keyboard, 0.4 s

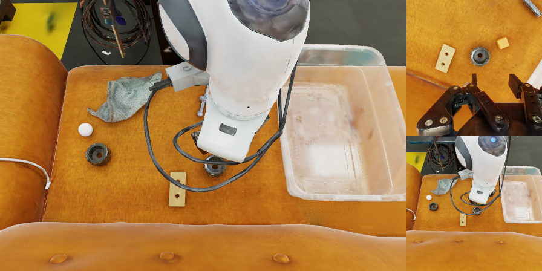R 46 483 216, -2 100 7, 92 -1 40, 54. Camera 657, 0 90 44, 100 0 0

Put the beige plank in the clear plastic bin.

> a45 f32 s19 e10 z12
